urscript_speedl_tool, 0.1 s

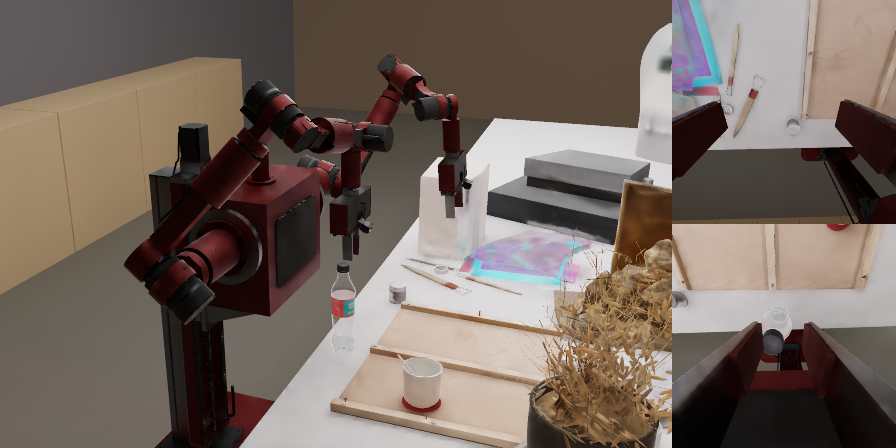R 36 679 1663, 1 100 0, -38 0 -92, 32. L 329 667 1960, 9 100 -3, -36 1 -93, 92. Base. Head 1 47. Camera 962, 0 34 94, 100 0 0

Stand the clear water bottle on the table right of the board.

speedl(in_tool([-0.088, -0.058, -0.028, -0.01, -0.02, -0.02]), a=5) # right
rq_move(167) # right
speedl(in_tool([0.000, 0.000, 0.000, 0.00, 0.00, 0.00]), a=5) # left
rq_move(1) # left
set_base([0.000, 0.000, 0.00])
set_head([0.00, 0.00])
